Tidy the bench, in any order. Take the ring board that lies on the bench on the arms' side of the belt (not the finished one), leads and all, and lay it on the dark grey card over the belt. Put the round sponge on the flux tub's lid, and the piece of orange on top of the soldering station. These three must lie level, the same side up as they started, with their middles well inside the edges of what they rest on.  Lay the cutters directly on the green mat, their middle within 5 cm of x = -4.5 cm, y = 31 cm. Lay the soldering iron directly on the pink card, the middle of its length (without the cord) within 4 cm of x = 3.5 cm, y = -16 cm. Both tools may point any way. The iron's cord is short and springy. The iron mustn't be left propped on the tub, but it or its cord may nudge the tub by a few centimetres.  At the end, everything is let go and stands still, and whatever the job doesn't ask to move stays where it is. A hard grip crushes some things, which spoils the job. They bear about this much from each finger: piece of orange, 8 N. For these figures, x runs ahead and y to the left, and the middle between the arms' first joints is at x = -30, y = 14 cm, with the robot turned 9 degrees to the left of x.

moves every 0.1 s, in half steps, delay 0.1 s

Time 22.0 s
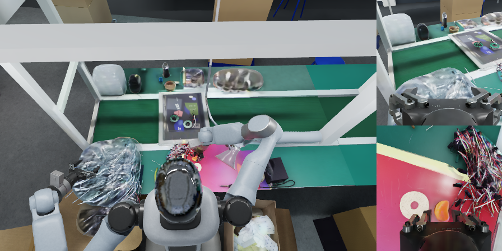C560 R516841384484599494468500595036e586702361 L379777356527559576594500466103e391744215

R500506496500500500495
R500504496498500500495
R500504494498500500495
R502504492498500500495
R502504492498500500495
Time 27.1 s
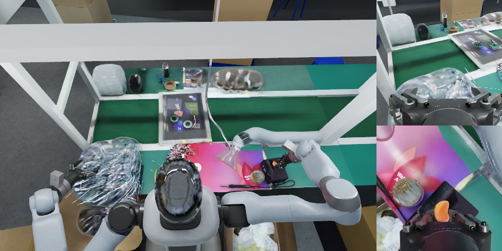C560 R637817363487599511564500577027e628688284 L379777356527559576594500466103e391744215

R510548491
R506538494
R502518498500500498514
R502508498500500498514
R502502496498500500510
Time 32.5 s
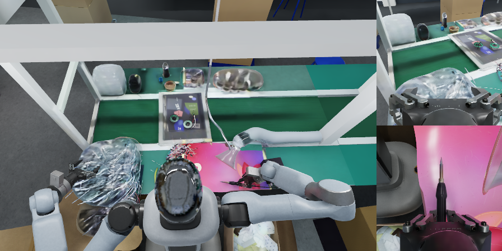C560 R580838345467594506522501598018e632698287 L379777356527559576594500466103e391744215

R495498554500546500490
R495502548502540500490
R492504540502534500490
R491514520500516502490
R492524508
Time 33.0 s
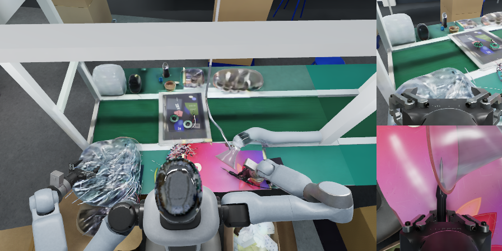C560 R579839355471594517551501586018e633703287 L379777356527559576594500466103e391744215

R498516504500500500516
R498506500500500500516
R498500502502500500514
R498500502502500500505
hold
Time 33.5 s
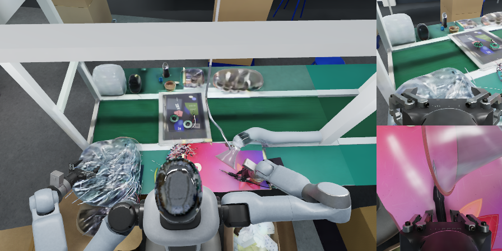C560 R579841355471594517552500586033e633705287 L379777356527559576594500466103e391744215

hold
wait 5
R508476496
R516454491
R516418495500490498540
R510396495500480496540
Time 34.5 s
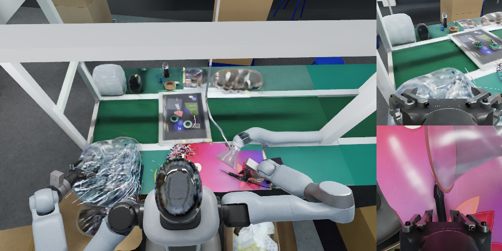C560 R581833353471594515549501587044e630695285 L379777356527559576594500466103e391744215

R502376508504474492534
R492372508504470492515e451400477
R469374518504464492506e457422482
R453382522504460492500
R422410532504456494500
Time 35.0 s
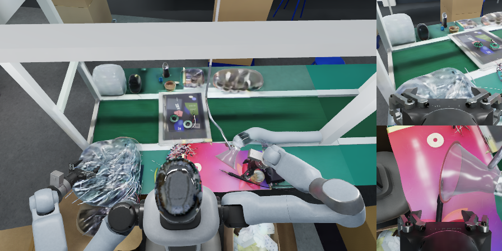C560 R577802354474596508522498597078e622677284 L379777356527559576594500466103e391744215

R402434543506454496500
R382476540502452500500
R380506540500452500500
R384542532498456502500
R393564530496458500500
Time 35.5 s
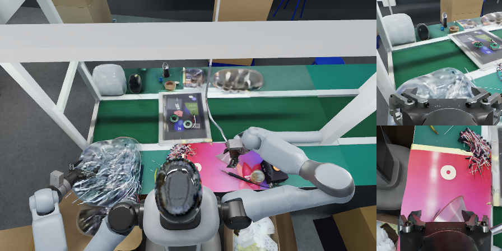C560 R550797365474597500481495598078e620681306 L379777356527559576594500466103e391744215

R403582519494460498500
R409590519494462498500e420522658
R421594516494466500500e425544638
R427594520496468502500
R445582521498474500500
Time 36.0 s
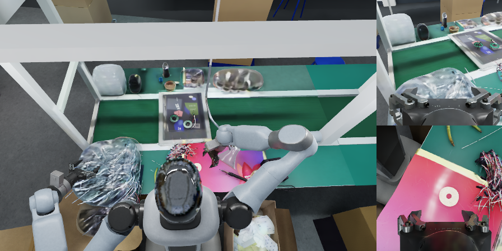C560 R528820369477596487449500586078e603685341 L379777356527559576594500466103e391744215

R457568518498478500500
R471546516498486500500
R479532513500490500500
R489514511e495518512
R494502506e504510502
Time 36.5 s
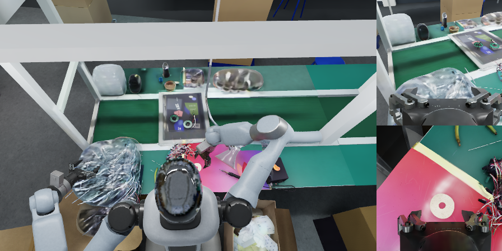C560 R521831371479596483438501579078e592692355 L379777356527559576594500466103e391744215

R498498506
R498498504
R498498504
R498498504
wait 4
R498518498
R496538494
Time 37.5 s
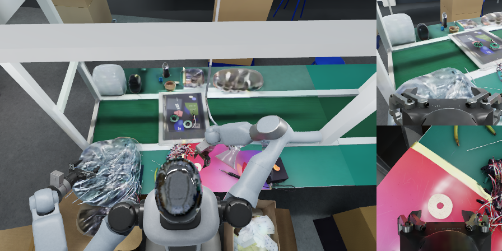C560 R520832372479596483439500579078e591694356 L379777356527559576594500466103e391744215

R491550490
R491550490
R494538492
R498524494
R498514498
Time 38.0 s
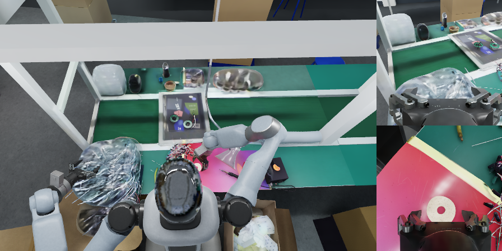C560 R518842370479596483439500579078e589700359 L379777356527559576594500466103e391744215

R500510500
R500506500500500500494e504508500
R500504500500500500494
R500502500500500500488
R502504496500500500488
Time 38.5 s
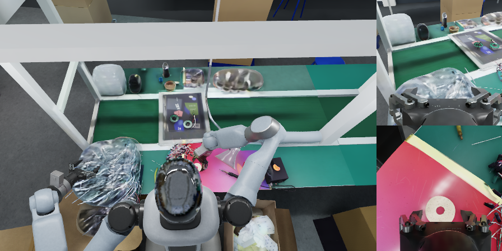C560 R518843371478596483439500579071e589702360 L379777356527559576594500466103e391744215

R504504496498500500488
R506504492498500498488
R505506490498500498488
R507506488498500498488
R507506488498500498488
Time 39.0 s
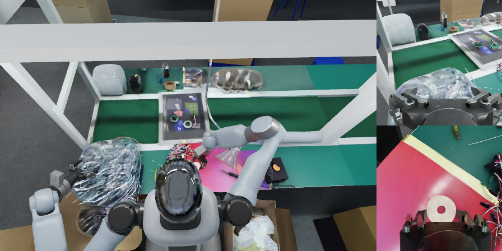C560 R517842372477596484439499579058e589702360 L379777356527559576594500466103e391744215

R507506488496500498494
R507506488496500498494
R507506488498500498494
R507506490498500498504
R507506490
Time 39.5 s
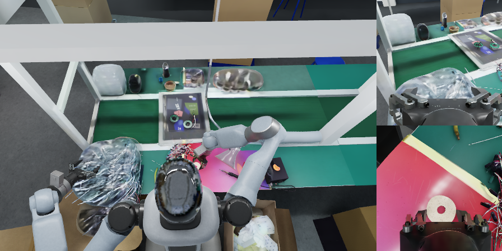C560 R517842372478596484439499579058e590700359 L379777356527559576594500466103e391744215

R507506490
R507506490
R507506490
R507506490
R507506490
R507506490
R507506490
R507506490
R507506490
R507506490
R507480488
R509454487
R523426481498504502500
R542414470498506502500
R563414447496510500500
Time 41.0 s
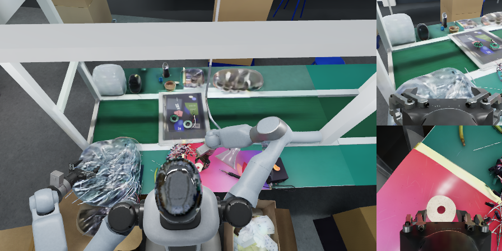C560 R525831365479596481441503581058e598695350 L379777356527559576594500466103e391744215

R569414438496510500500
R577418434496510500500e599474373
R577422436498510498500e601492359
R579428438498514498500
R583432440500514498500
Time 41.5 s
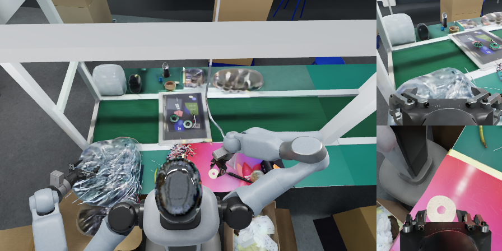C560 R546812348480595478450509586058e619689320 L379777356527559576594500466103e391744215

R596446455500518500500
R603458469500520500500
R608486498504524502500
R631504517506526498500e470410433
R642524533506530498500e474428463
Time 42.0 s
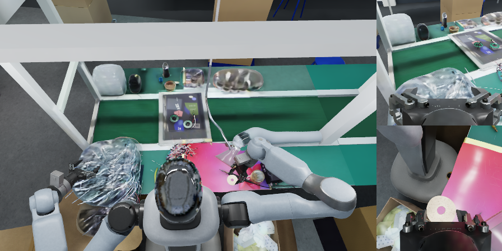C560 R573806339477595480465511593058e630694288 L379777356527559576594500466103e391744215

R632538543506530498500
R621548548508530500500
R621550550512528499500
R611554546512526501500
R602554543512526501500
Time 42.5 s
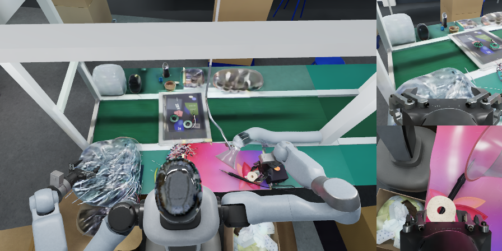C560 R602818349473596492488505599058e629690285 L379777356527559576594500466103e391744215

R570554530508518500500
R539554518504510500500
R513542513
R506532508e507520512
R503514510e502506508
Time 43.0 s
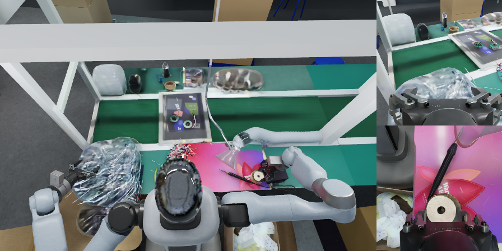C560 R612831352472596497497502600058e631697286 L379777356527559576594500466103e391744215

R501502510
R501500510
R501500510
R500500508
R500500508
R501500510
R501500510
R501500510
R500500508
R500500508
R501500510
R501500510
R501500510504500500517
R500500508504500500517
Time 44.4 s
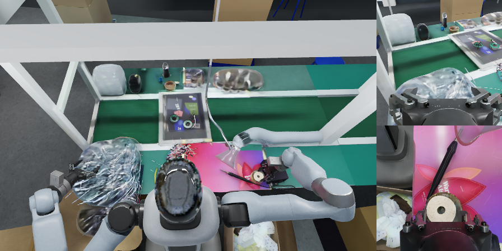C560 R612831352472596497497502600060e631698287 L379777356527559576594500466103e391744215

R500498508502500500514
R500496506
R500496508
R502498506
R502498504
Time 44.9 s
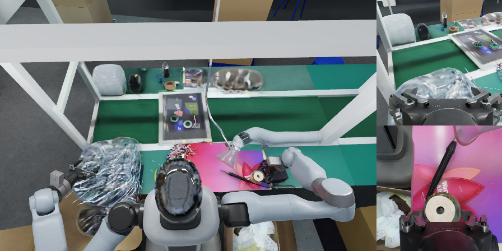C560 R612831352472596498497501600074e631696287 L379777356527559576594500466103e391744215

R508476504
R512452503
R530424498
R542410494
R548414495
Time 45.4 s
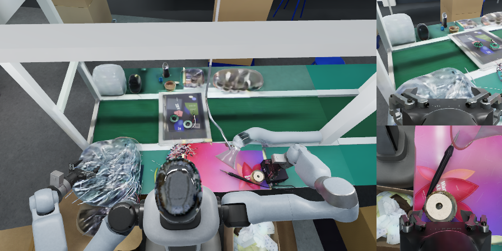C560 R617818352472596498496501600074e628689285 L379777356527559576594500466103e391744215

R546426496
R532448494
R524464497e486472497
R510484495e492484500
R506496496
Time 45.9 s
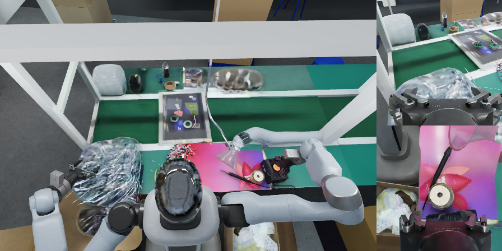C560 R624805352473596499497501600074e624680283 L379777356527559576594500466103e391744215

hold
hold
hold
hold
hold
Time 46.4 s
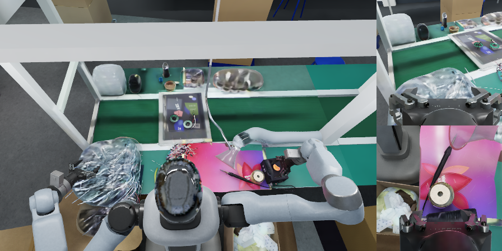C560 R624805352472596498497501600074e624679283 L379777356527559576594500466103e391744215

hold
hold
hold
hold
hold
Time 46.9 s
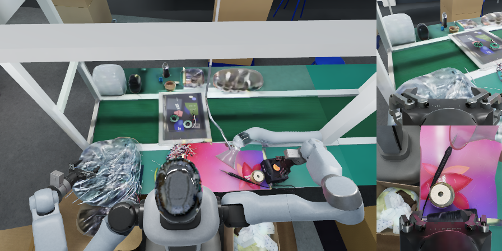C560 R624805352472596498497501600074e624679283 L379777356527559576594500466103e391744215

hold
hold
hold
hold
hold
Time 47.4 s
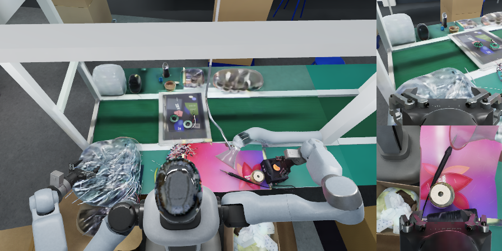C560 R624805352472596498497501600074e624679283 L379777356527559576594500466103e391744215

done
